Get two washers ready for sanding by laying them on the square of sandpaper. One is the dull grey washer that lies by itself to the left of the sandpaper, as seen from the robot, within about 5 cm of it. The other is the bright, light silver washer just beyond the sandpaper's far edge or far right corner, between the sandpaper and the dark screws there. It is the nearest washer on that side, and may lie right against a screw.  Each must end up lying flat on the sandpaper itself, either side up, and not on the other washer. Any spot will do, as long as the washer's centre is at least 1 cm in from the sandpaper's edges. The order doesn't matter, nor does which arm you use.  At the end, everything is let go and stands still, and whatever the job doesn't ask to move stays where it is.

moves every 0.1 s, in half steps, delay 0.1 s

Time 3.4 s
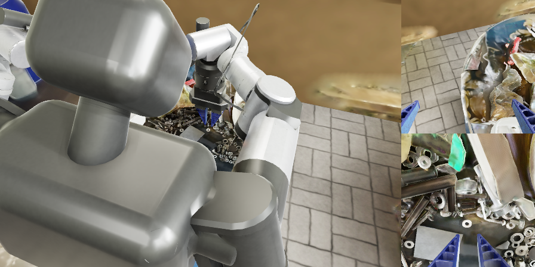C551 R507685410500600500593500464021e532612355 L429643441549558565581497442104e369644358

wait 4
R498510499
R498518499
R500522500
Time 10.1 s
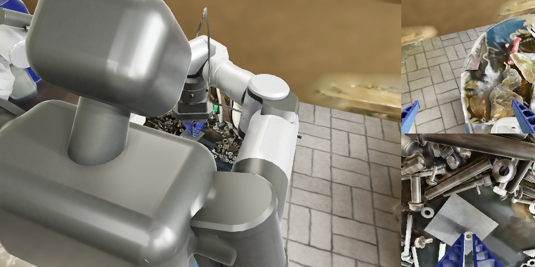C551 R496690403500600500600500504011e531611355 L429643441549558565581497442104e369644358

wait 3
R500500500500500500514
R500500500500500500510
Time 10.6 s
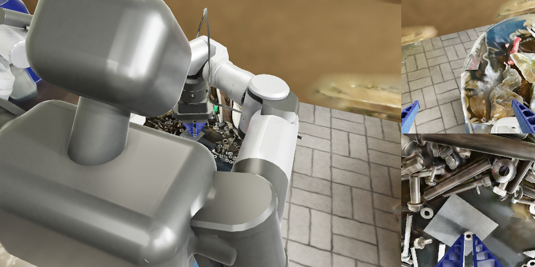C551 R496690403500600500600500504012e531611355 L429643441549558565581497442104e369644358

R500500500500500500508
hold
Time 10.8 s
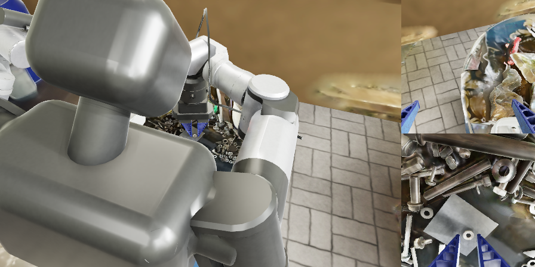C551 R496690403500600500600500504021e531611355 L429643441549558565581497442104e369644358

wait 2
R500490500500498500500
R500482500500496500500
